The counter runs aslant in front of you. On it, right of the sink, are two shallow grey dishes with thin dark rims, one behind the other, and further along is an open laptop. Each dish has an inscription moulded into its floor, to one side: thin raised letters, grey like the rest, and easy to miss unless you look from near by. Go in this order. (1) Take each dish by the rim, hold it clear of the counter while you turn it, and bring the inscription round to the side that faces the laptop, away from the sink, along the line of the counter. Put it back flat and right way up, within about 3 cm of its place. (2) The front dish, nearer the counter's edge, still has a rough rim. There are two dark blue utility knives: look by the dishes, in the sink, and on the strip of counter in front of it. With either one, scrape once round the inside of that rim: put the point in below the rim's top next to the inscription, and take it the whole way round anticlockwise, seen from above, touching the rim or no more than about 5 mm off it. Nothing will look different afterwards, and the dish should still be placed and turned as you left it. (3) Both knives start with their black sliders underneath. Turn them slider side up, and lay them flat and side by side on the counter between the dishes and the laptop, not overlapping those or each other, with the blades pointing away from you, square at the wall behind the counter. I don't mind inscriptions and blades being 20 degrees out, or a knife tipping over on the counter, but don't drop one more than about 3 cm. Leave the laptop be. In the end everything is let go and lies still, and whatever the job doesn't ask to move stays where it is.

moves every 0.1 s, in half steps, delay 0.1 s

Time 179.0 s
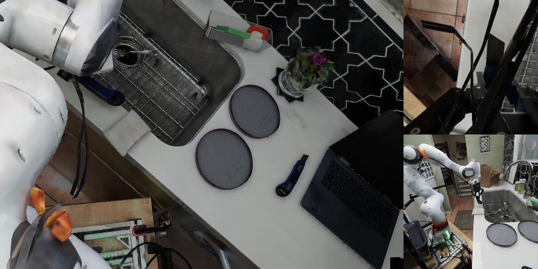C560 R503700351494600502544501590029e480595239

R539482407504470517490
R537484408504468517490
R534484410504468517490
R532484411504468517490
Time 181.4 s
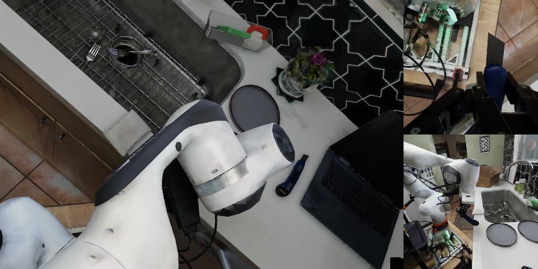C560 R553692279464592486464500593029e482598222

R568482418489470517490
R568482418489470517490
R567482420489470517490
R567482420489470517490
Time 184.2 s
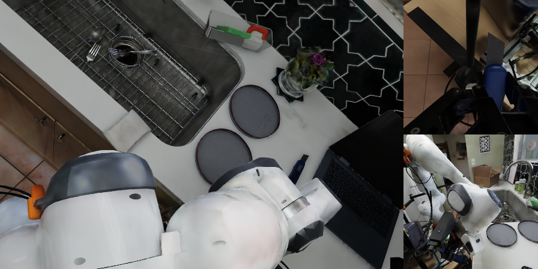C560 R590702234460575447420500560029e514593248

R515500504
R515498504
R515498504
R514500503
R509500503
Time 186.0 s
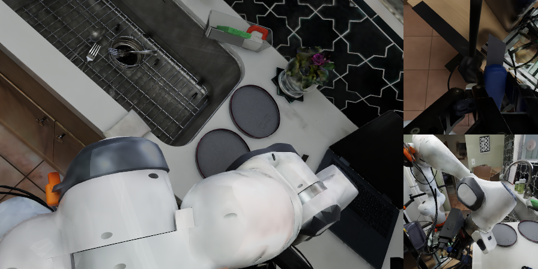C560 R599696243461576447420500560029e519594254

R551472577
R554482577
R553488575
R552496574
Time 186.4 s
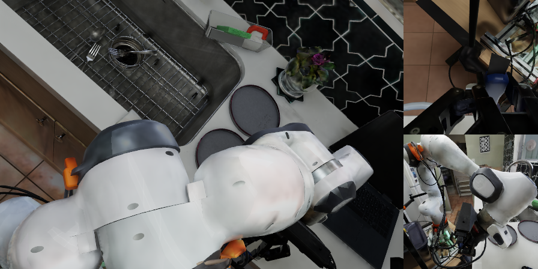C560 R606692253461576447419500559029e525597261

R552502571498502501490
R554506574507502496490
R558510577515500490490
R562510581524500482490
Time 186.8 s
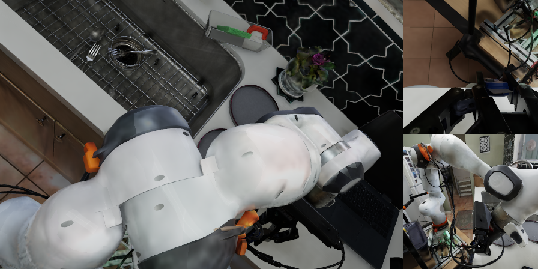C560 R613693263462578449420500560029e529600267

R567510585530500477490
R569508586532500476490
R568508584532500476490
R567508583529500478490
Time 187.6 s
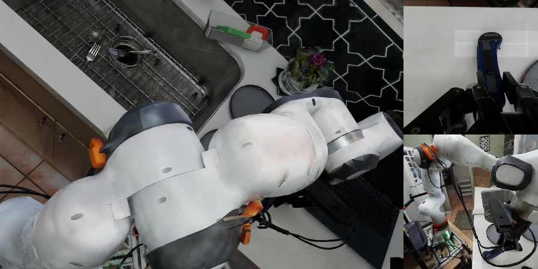C560 R630693288481595474419500559028e532602270

R566514574515502490490
R566514574515502490490
R569514574515500490490
R568520573513500491490
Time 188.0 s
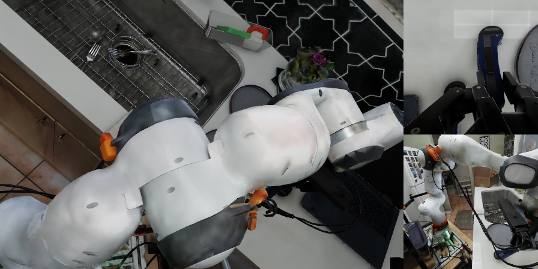C560 R638693299487597482419500559029e536605273

R567526571512500492490
R564538568510502493490
R563548566508502494490
R561560563
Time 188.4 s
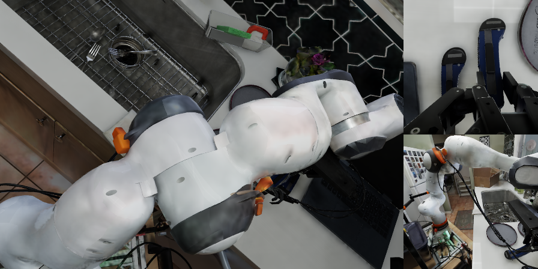C560 R646696310491599488419500559029e541609278

R558566558
R549558544
R544554538
R539546534
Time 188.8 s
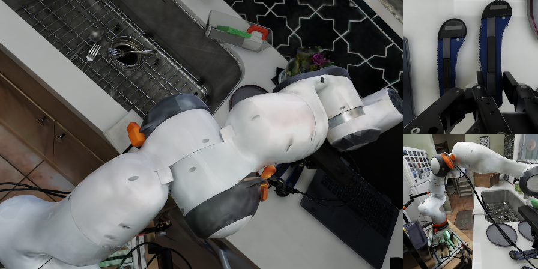C560 R652702317492599488418500558029e546616282

R534540530
R530534523
R524534518501506502490
R518532512501506502490
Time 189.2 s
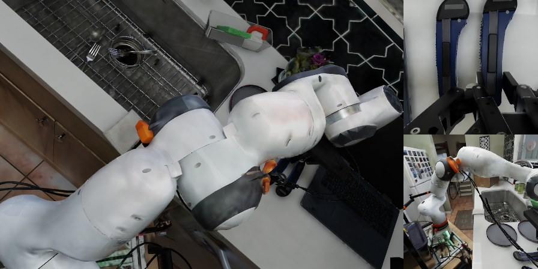C560 R655706321493599488418501557029e550620285

R514532507501506502490
R512532507501508502490
R511528505501508502490
R509528503501508502490
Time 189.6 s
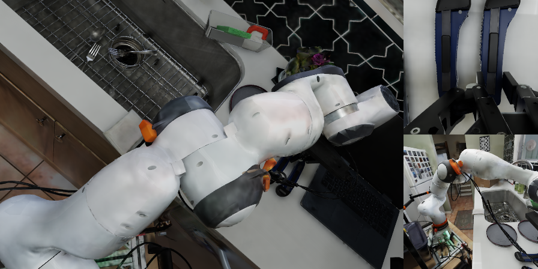C560 R656709322492599487418501557028e551622286

R509528503503506501490
R509524503503506501490
R508522502503506501490
R508520502503508501490
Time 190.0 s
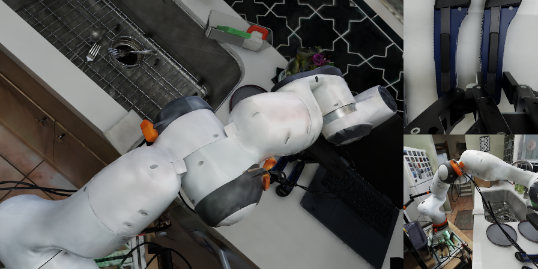C560 R656710322492599487418501557028e552623286

R508518502503508501490
R508518502503508501490
R507518500503506501490
R506516501
R504512499
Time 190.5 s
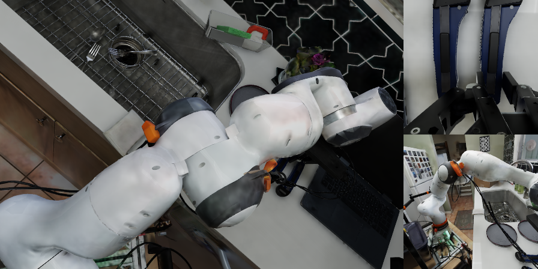C560 R657711323492599489419500559028e552624286

R503506501
hold
hold
hold
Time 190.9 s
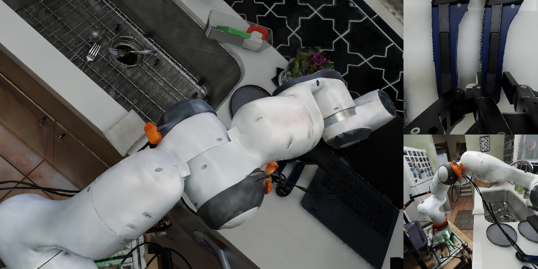C560 R657712323492599489420500559028e553624285

R499502498498500501516
R499502498498500501516
R499502498498500501516
R499500498500500500508
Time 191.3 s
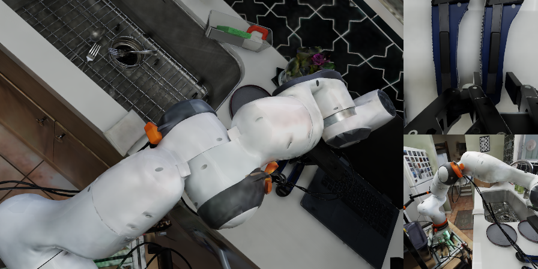C560 R658713323491599489420500559044e553625285

R499494498
R499490498
R496490498
R496492498
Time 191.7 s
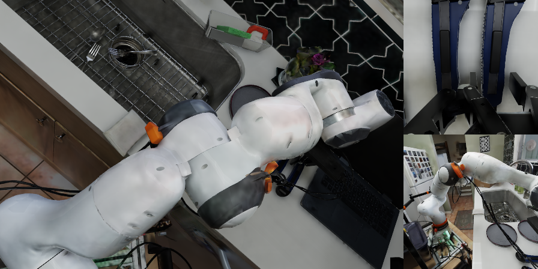C560 R658713323492599489420500559044e554625286

R493494497
R493494497
R493494497
R493466497
R493440497
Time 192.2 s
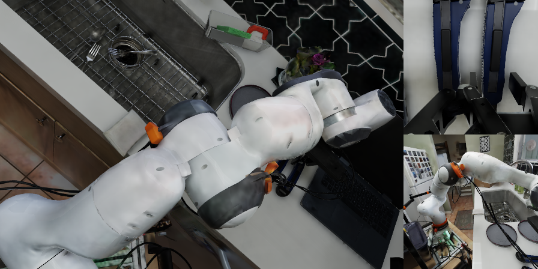C560 R658712323492599489420500559044e553624285

R492420491
R492408484
R494410466497500502540
R497416452495500503540
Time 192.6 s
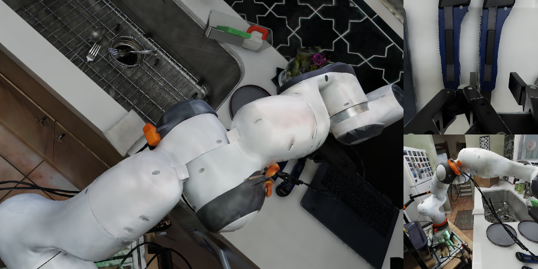C560 R658700323493599491420499560047e552621283

R499424438495498503540
R501428432493498504531
R500450450492496503522
R498472468494494502513
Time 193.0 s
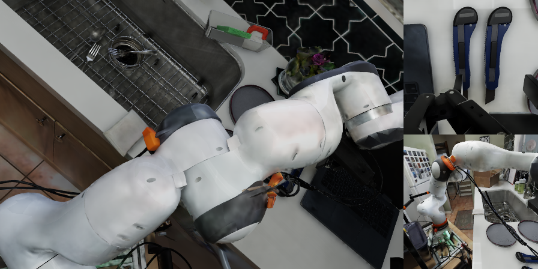C560 R659688315492599492421499562084e551618280

R496492483494494502500
R495502489492494503500
R495504489492494503500
R495504489492494503500
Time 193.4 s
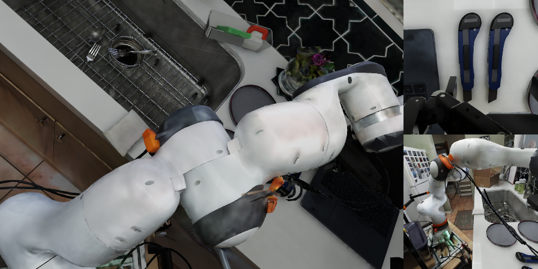C560 R658687314492599491421499562088e551618279

R497504492495494503500
R499504496497496502500
hold
R504502499
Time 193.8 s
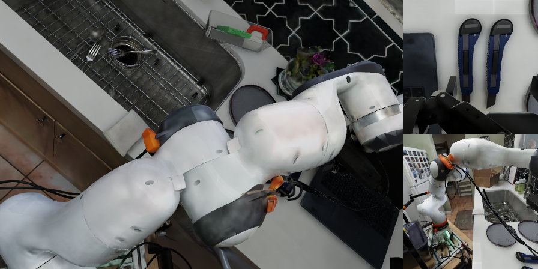C560 R657687313491599489420499560088e551618279

R506500501
R506500501
R504500502
hold
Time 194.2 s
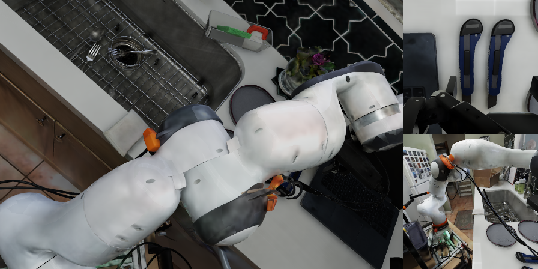C560 R658687313491599489420500559088e551618279

hold
hold
hold
hold
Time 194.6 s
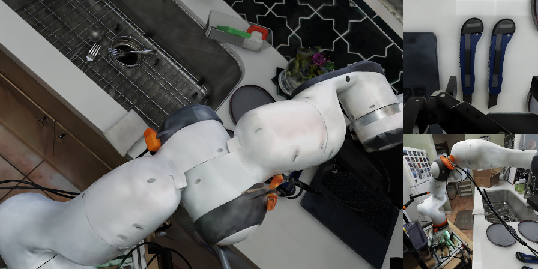C560 R658687313491599489420500559088e551619280

hold
hold
hold
hold
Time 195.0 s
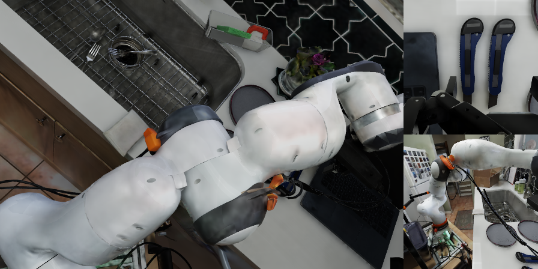C560 R658687313491599489420500559088e551619280

hold
hold
hold
hold
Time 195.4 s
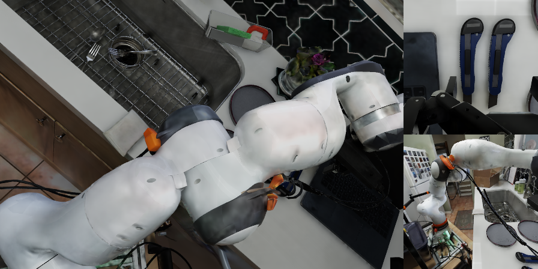C560 R658687313491599489420500559088e551619280

hold
hold
hold
hold
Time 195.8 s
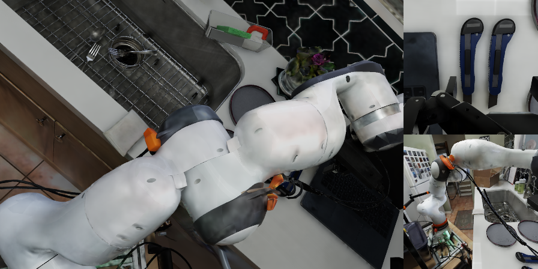C560 R658687313491599489420500559088e551619280

done
